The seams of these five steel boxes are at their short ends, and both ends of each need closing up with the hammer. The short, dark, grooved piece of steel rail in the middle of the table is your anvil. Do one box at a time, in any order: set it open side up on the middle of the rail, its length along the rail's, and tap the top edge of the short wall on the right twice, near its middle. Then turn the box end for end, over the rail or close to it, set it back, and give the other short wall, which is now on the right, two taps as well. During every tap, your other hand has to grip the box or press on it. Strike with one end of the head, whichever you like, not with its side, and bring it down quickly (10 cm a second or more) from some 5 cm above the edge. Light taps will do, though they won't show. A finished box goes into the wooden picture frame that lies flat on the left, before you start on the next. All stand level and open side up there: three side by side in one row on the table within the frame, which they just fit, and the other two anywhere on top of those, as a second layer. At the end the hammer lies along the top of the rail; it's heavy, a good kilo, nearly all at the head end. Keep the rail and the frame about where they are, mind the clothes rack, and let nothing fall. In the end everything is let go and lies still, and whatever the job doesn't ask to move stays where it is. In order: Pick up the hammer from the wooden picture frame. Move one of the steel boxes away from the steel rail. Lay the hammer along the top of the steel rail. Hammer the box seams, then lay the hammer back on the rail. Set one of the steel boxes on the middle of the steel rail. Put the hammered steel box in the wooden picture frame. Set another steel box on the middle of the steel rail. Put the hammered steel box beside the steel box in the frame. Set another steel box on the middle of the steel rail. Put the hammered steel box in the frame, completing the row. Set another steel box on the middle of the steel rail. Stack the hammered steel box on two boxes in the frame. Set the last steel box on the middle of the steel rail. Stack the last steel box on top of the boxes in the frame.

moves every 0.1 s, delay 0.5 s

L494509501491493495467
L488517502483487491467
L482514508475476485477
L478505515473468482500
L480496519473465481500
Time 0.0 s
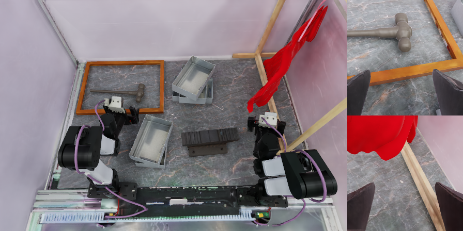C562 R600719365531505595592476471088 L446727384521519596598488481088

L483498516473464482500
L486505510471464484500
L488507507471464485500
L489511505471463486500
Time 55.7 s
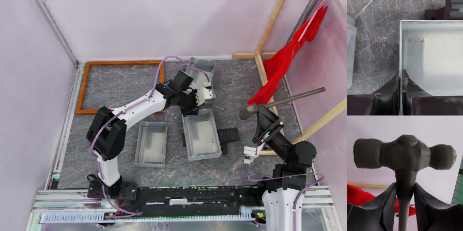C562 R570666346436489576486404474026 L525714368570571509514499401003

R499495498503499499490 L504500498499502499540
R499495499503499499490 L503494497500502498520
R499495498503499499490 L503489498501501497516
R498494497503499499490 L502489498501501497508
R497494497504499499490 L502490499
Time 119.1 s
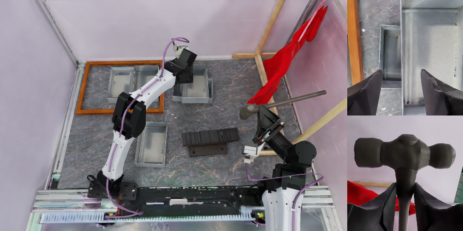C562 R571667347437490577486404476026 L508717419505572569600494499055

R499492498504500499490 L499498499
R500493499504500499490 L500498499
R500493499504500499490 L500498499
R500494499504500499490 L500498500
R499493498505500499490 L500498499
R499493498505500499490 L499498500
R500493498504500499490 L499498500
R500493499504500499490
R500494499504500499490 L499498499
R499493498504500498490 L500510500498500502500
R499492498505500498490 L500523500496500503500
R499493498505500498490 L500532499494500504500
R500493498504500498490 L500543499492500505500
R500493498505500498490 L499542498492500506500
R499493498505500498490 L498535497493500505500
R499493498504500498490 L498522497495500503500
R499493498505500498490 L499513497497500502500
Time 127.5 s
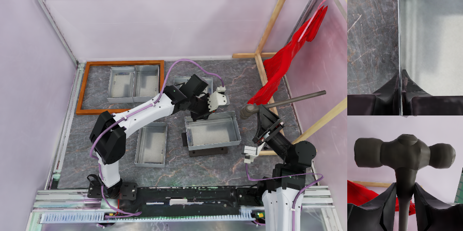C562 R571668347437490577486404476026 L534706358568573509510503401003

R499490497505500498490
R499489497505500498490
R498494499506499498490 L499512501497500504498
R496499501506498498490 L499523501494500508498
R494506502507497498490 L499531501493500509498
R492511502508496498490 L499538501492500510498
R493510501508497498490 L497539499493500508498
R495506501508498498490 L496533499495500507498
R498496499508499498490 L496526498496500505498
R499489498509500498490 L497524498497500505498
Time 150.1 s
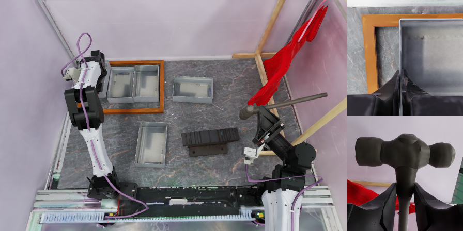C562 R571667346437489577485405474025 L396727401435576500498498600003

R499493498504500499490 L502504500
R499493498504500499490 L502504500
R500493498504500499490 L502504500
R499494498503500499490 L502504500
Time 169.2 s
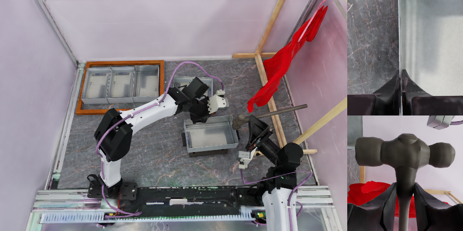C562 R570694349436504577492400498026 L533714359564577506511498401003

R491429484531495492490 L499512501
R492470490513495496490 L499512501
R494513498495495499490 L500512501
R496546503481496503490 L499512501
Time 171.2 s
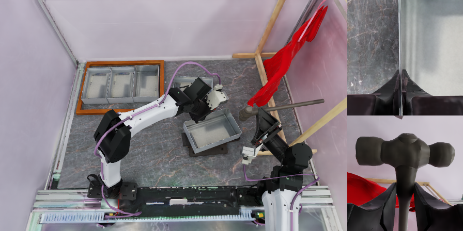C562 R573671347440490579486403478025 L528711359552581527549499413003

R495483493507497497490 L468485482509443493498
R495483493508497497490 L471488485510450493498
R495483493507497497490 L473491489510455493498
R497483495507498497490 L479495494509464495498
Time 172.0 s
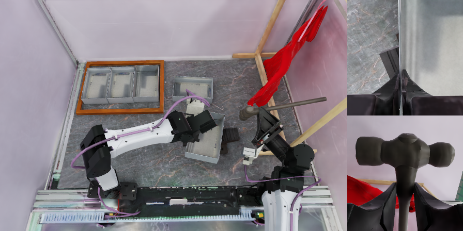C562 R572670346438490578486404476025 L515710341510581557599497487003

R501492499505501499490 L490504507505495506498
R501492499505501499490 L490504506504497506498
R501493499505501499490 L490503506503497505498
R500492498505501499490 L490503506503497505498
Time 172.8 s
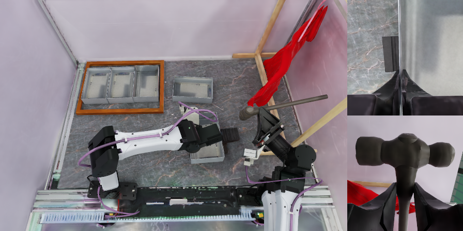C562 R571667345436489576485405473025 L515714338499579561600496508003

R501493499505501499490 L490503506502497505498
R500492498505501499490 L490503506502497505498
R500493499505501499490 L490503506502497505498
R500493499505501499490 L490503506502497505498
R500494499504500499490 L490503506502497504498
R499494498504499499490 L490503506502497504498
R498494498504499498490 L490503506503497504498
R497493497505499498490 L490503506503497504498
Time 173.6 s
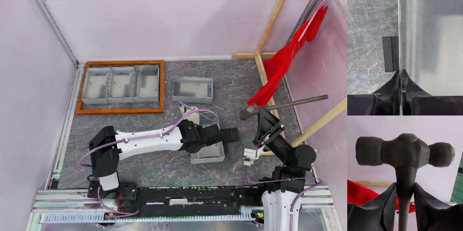C562 R572667345437488577485405473025 L515714338498579561600496508003

R497493497505499498490 L490503506502497504540
R498493497505499498490 L490503506502497504540
R499494498504499498490 L488502506502497505540
R499494498504499498490 L486499505502498506520
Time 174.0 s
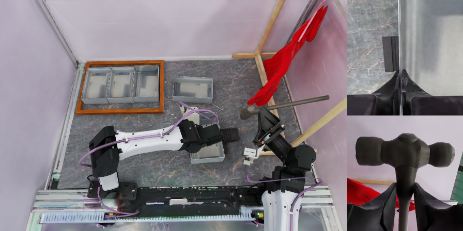C562 R572667345438488578485405474025 L515714338498579561600496508003

R498493497505499498490 L485497504502499505516
R498493497505499498490 L486498504502499505508
R498493497505499498490 L489498502502500505500
R498492498505499498490 L492497501502500503500
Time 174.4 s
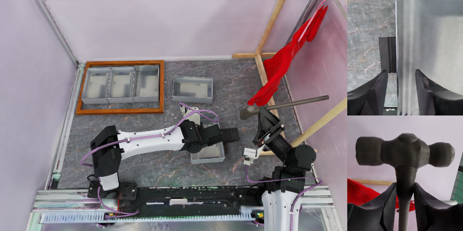C562 R572667345438488577485405474025 L516715338498579561599495509043

R498490497505499498490 L495497500
R499489497506500498490 L505484496498506500500
R499489497506500498490 L513471491495512498500
R500489497506501499490 L527455497495529495500
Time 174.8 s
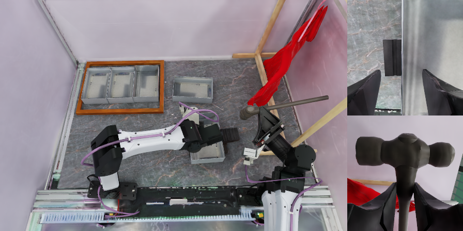C562 R572668345438489577485405474025 L513716339495579561599498511059

R500489497505500499490 L540444503495544492500
R500490497505500499490 L539453512497554494500
R500490498505500499490 L538461520500558493500
R500490498505500499490 L538474523503560494500
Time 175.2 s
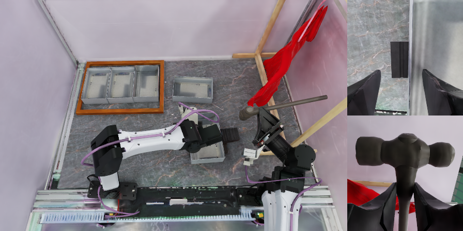C562 R571668345437489577485405474025 L512714339493578562600502509059

R500489497505500499490 L539480522505562494500
R499489497506500499490 L539485521507563493500
R499489497506500499490 L538486519509564491500
R499489497505500499490 L537489518510564490500
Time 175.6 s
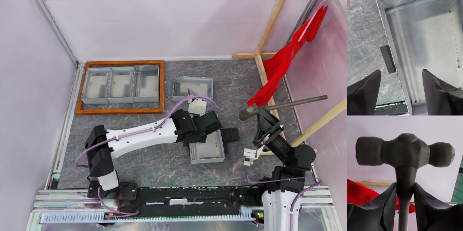C562 R571668345437489577485405474025 L518702343516581556596500473059

R499490498505500499490 L536492517511564489500
R499490498505500499490 L535499519510559488500
R499490498505500499490 L534504522510555488500
R499490497505500499490 L530513521506541490500
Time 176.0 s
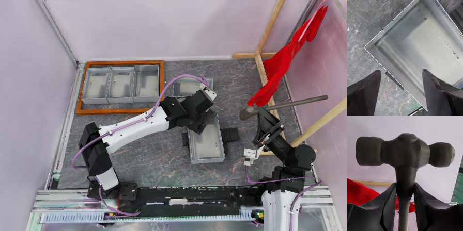C562 R572668345437489577485405474025 L522700352541581543572500431059

R499489497505500499490 L527519518502530491500
R500490497505501499490 L525520509499521493500
R500490498505501499490 L525519504498515494500
R500490498505501499490 L524510502498511493500
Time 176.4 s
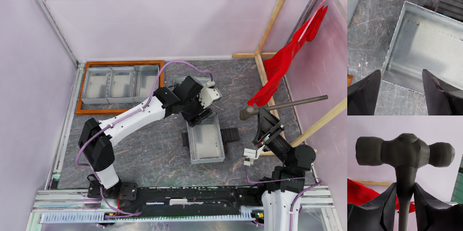C562 R572668345437489577485405474025 L523703359557579522533502405059

R500491499505501499490 L523502501499509492500
R501491499505501499490 L523494501500508490500
R501490498505501499490 L523490502501507490500
R501490498505501499490 L523489502501507490500
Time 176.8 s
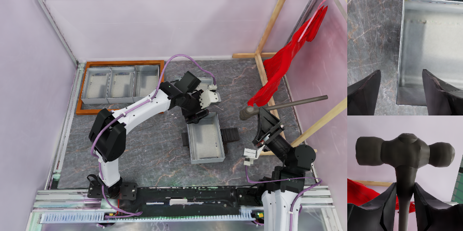C562 R572668345437489577485405474025 L524714363557581508515500401059

R500490498505501499490 L523489502501506490500
R500491498505500499490 L522489502501506490500
R500491498505500498490 L522490501501506490500
R499491497505500498490 L520491501500506490500
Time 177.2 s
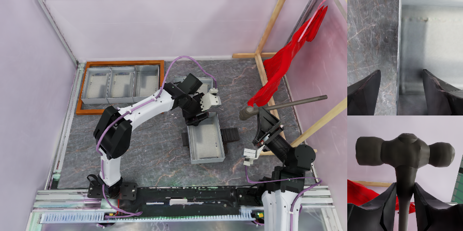C562 R571668345437489577485405474025 L524717363556582506513499401059

R498490497505499498490 L515493499500505492500
R498490497505499498490 L510495497499504495500
R499491497505499498490 L505497497499502498500
R498490496505499498490 L502499498
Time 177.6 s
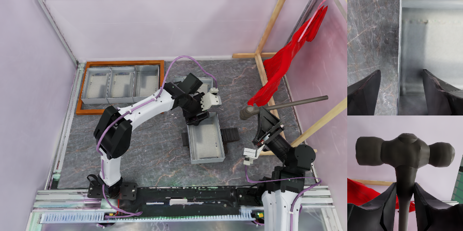C562 R572668345438488577485405474025 L526717364558581506512499401059

R498490496506499498490
R498490497505499498490 L498502498
R498491497505499498490 L498502498
R498490496505499498490 L498502498
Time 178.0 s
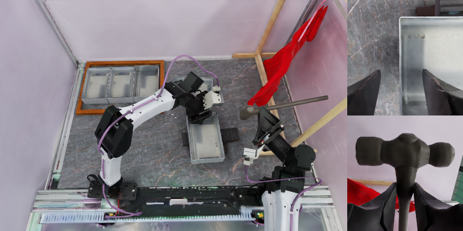C562 R572668345438488577485405474025 L530715364564577504507499400059

R498490496506499498490 L498502498
R499490497505500498490 L497502499
R499490498505500499490 L497502499
R499490498505500499490 L497502499
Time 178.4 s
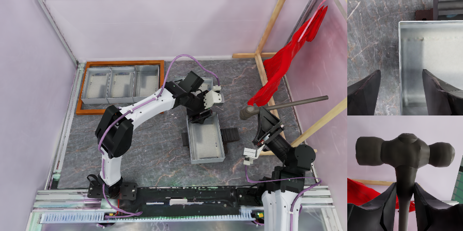C562 R572668345438488577485405474025 L530714364565576503507499400059

R499490497505500499490 L498502499
R499490497506500498490 L498502499
R499490497506500498490 L498501500
R499491498505500499490
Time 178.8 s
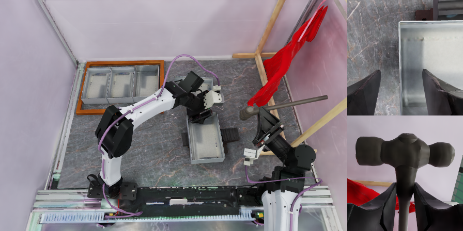C562 R571668345437489577485405474025 L530714364564576503507498400059

R499490498505500499490
R499490497505500499490
R500490498505500499490
R500490497505501498490 L500500501500500500460
R499490498505500499490 L500500502500500500460
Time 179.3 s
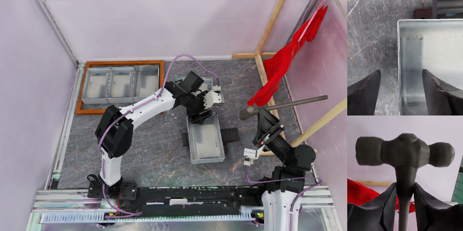C562 R571668345437489577485405474025 L530715364564577503507498400059

R499490497506500498490 L500500502500500500460
R500491498505501499490 L501500501500500499479
R500490498505501499490 L501500501500500499484
R500490498505500499490
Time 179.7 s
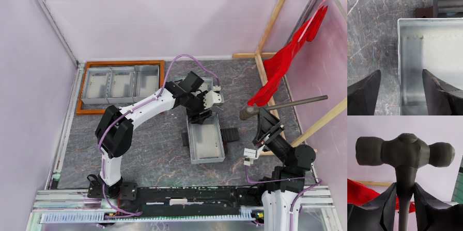C562 R571668345437489577485405474025 L529715364564577503507498400048

R501491499505501499490 L497485509500494499500
R501491498505501499490 L492471517501487499500
R500490497506501498490 L480460521501468498498
R501490498505501499490 L470452522502451495498
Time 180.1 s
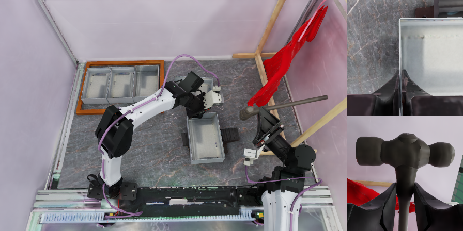C562 R571668345437489577485405474025 L529715364563577504507498400003

R501491499505501499490 L460459506501441495498
R500491498505501499490 L456462492501437494498
R500491498505500498490 L461467481503437493498
R500491498505500498490 L468475476504437493498
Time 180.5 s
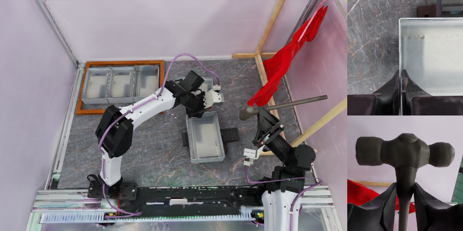C562 R571668345437489577485405474025 L527713367559580511520499402003

R499492498505500498490 L476481472505438492498
R498490496505499498490 L479484472506437491498
R498490496505499498490 L487487473508440489498
R499491498505499498490 L492488473511444487498
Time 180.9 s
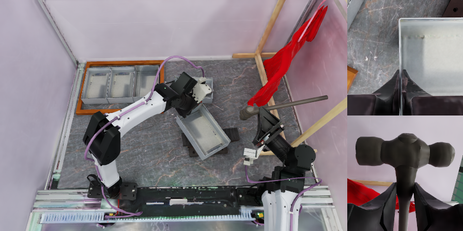C562 R572668345438488577485405474025 L513709365542583537563502422003

R498491497505499498490 L497490478512452486498
R498490496505499498490 L500494483511459487498
R498490496506499498490 L503496492509467488498
R498491497505499498490 L506496497508474490498
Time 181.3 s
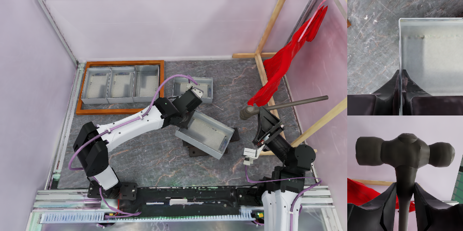C562 R572668345438488577485405474025 L508709351514583555594505467003

R498491497505499498490 L509491503508482490498
R498490497505499498490 L511485507509488490498
R498490497505500499490 L510483509509492492498
R499490497505500499490 L509482511510494493498
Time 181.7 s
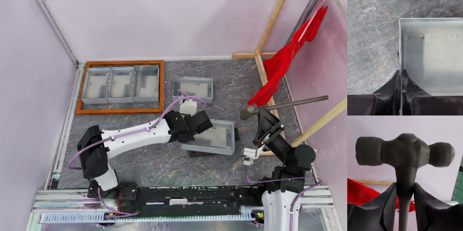C562 R572668345438488577485405474025 L509711342501580559600502496003

R499490497505500499490 L508482512510495493498
R500491498505500499490 L506482512510495494498
R499491498505500499490 L506482512509495494498
R499490498505500499490 L506482512509495494498
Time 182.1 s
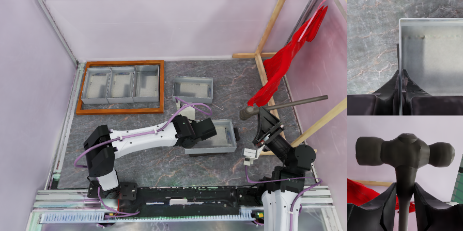C562 R571668345437489577485405474025 L510714340496581559600499507003

R499490497505500499490 L506483511508496494498
R500490498505500499490 L504486509507497495498
R500490497505500499490 L503491506505498497498
R499491498505500499490 L503493504503499497498
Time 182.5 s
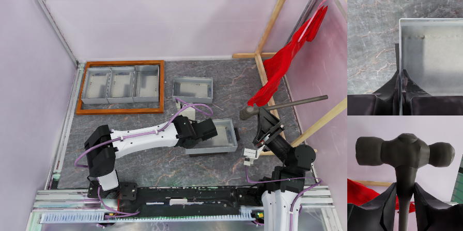C562 R571668345437489577485405474025 L510713341496580560600498508003

R499490497505500499490 L503494502502500497498
R499490498505500499490 L502495501
R500491498505500499490 L501496500
R499491498505500499490 L500497499
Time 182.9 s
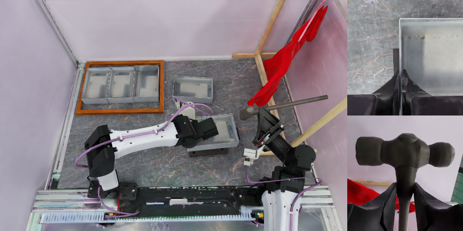C562 R571668345437489577485405474025 L511711343496577564599496511003

R499490497505500499490 L499497499
R499490497505500499490
R500490498505501499490
R500491498505501499490 L499502499
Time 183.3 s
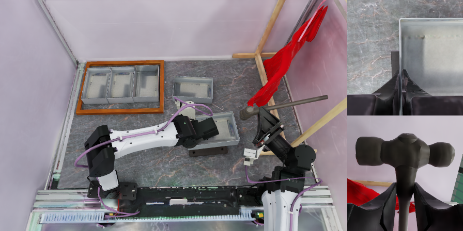C562 R571668345437489577485405474025 L512710343497576565599494511003

R500491498505501499490 L499503499
R501491498505501499490 L499503499
R501491499505501499490 L499503499
R501491499504501499490 L499503499
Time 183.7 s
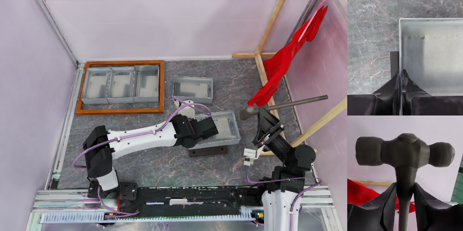C562 R571668345437489577485405474025 L512709343498576565599492511003

R500491498505501499490 L499503499
R500491498505501499490 L499503499
R500491498505500499490 L499502499
R500492498504500499490 L499502499
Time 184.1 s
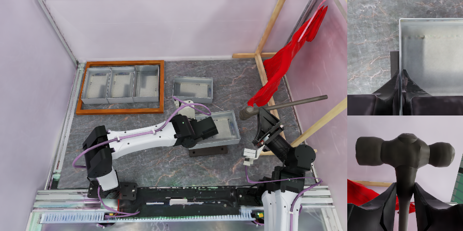C562 R571668345437489577485405474025 L512709343498576565599492511003

R499492498504499498490 L499502499
R496496498505498498490 L499508498498501505498
R495502500504496498490 L500513497497501508498
R493507501505495498490 L500519497496501509498
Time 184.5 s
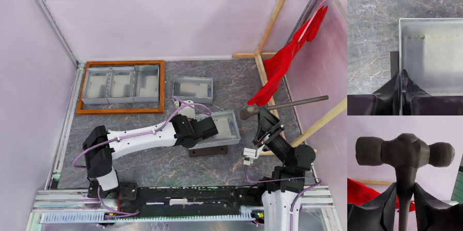C562 R572668346438488578485405474025 L512709343498576565599492511003

R491514503505494498490 L500524497496501510498
R491519504503493498490 L499522498497501508498
R491523504500493498490 L499518499498500506498
R494517503500495498490 L499514499498500504498
R495510500502496498490 L498515499498500504498
R496528502494497500490 L498514499498500504498
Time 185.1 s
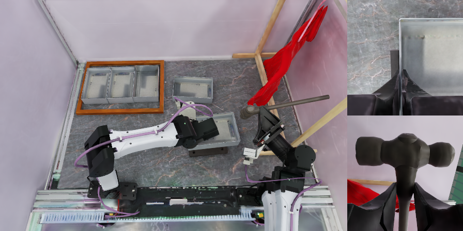C562 R571667345437486577485406470025 L512712343496576564599497511003

R497549505485497502490 L498514499498500504498
R497572506475497504490 L499512499498500504498
R498590507467497506490 L499512499498500504498
R497597502463497507490 L499512499498500504498
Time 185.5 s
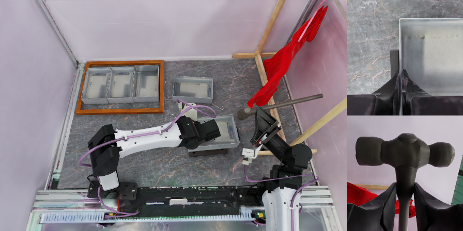C562 R570671347435488575486405472025 L512713343495577564599498510003

R495597497463497507490 L499512499498500504498
R495534497489497501490 L499511499498500504498
R494472498516496495490 L498507499
R492440493530495492490 L498507499
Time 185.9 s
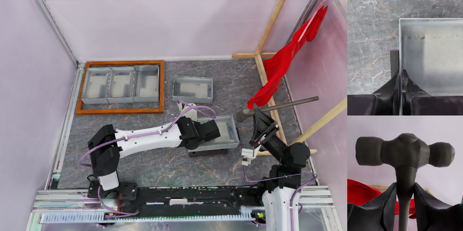C562 R571685349435499576490401490025 L512714343495577564599498510003

R491411488542495489490 L498507499
R490417486539494490490 L498507499
R490433486531494492490 L498507499499500503498
R491478491512494496490 L498507499499500503498
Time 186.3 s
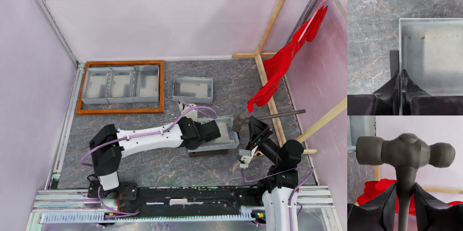C562 R571694349436508577493400504025 L512715343494577564599499510003

R492523498493494500490 L498507499499500503498
R494556502478495504490 L498507499499500503498
R496577504469496506490 L498507499499500503498
R495592500464496507490 L498507499
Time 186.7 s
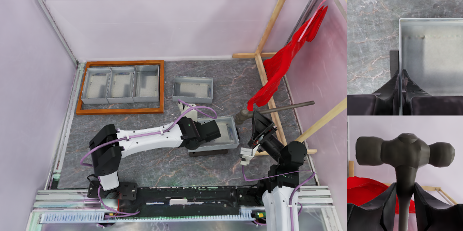C562 R571676349436490576487404476025 L512715343494577564599499510003

R495600496461496508490 L498507499
R495539496487496502490 L498507499
R495473497515496496490 L498507499
R496444494522497494490 L494493497498499502498
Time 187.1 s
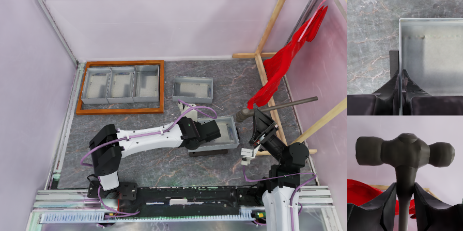C562 R571681349435495576489402484025 L512715343494577564599499510003

R498423491526498492490 L489480495498497502498
R498416486527499492490 L469471507497488501498
R499420484525499492490 L448464518497478500498
R496442485520498493490 L430468532498470498498
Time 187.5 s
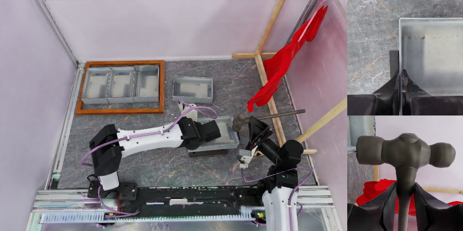C562 R571694349436507577493400503025 L512715343494577564599499510003

R495464488513497495490 L416472544501464497498
R494482492507497496490 L412476546503462496498
R495491494505497497490 L415481543505463496498
R496492495504497497490 L417487540506465498498
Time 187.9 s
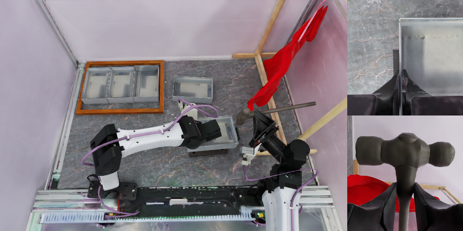C562 R573675348439495579488402485025 L509713343488578561599503515003

R496494496504497497490 L417491540506465499498
R496494497503497498490 L416492539507465500498
R496494496504497498490 L416492540508464500498
R497494497504497498490 L416495540509465501498
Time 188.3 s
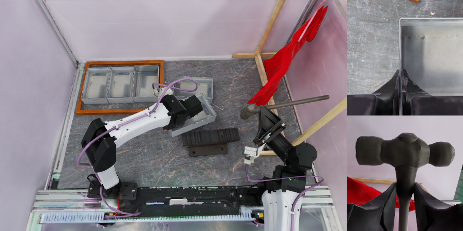C562 R572667346439489578486404476025 L485709359467579552586504550003

R498494497504498498490 L418496542509465501498
R498493498504499498490 L420495543511466500498
R498493498504500499490 L421492544513466499498
R499493499504500499490 L420493546515467500498
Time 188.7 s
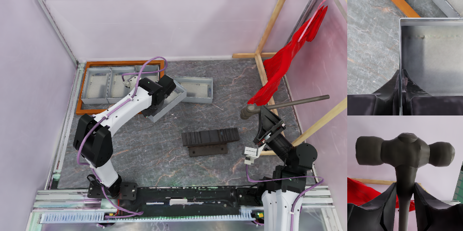C562 R572667345437490577486404476025 L456711373448578534559504580003

R500493499504500499490 L419494547516468500498
R500493499504501499490 L430500542514474501498
R499493499504500499490 L441503535512480502498
R499493499504500499490 L463506520508488503498
